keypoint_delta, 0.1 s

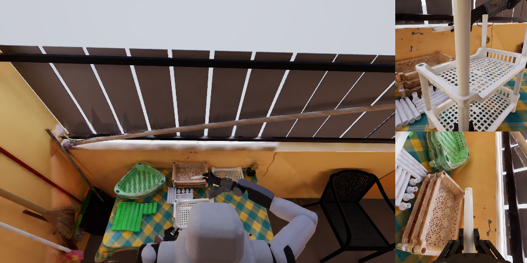R 64 1013 538, -76 40 51, -12 -86 49, 16. L -107 1161 266, 57 26 78, 81 0 -59, 16. Camera 1280, 1 73 68, 100 -2 0

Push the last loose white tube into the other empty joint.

R470478504490487493486512468 L500500500487500509513500490
